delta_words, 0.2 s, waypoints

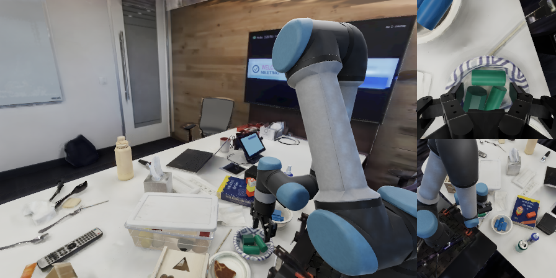R 219 590 608, 1 100 -2, 32 -2 -95, 66. Camera 662, 1 34 94, 100 -3 0

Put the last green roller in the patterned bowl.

R up 75 tipaway 0 open 19
